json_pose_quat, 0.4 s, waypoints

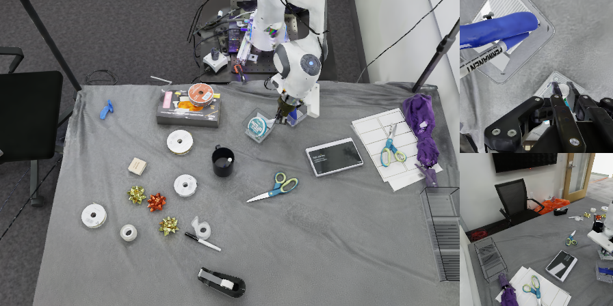R 425 19 93, -3 -17 -99, 99 -14 0, 15. Camera 1208 -183 1381, -45 1 -90, 0 100 1
{"arm": {"position": [0.425, 0.019, 0.093], "rotation": [0.054, 0.751, 0.655, -0.065], "gripper": 0.015}}

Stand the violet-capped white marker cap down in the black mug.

{"arm": {"position": [0.429, 0.053, 0.132], "rotation": [0.054, 0.753, 0.653, -0.064], "gripper": 0.000}}
